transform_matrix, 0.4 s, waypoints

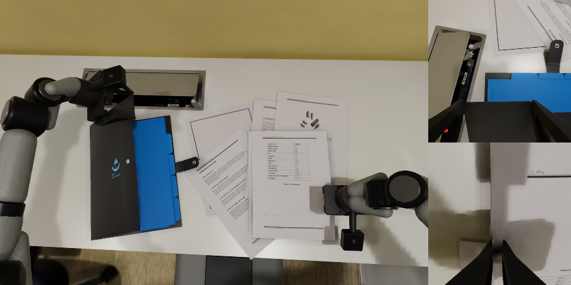R 340 -260 43, 0 0 -100, -1 100 0, 8. L 542 261 172, 12 -62 -77, -98 -19 0, 65. Camera 259 10 801, 29 6 -95, 5 -100 -5
right matrix: -1.000 -0.014 -0.002 0.340 -0.014 1.000 0.002 -0.260 0.002 0.002 -1.000 0.043; gripper: 0.008
left matrix: 0.152 -0.981 0.119 0.542 -0.759 -0.193 -0.621 0.261 0.633 0.004 -0.774 0.172; gripper: 0.065

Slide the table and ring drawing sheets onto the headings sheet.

right matrix: -1.000 -0.009 -0.001 0.342 -0.009 1.000 0.011 -0.250 0.001 0.011 -1.000 0.033; gripper: 0.000
left matrix: 0.153 -0.981 0.120 0.542 -0.759 -0.194 -0.622 0.261 0.633 0.004 -0.774 0.172; gripper: 0.055
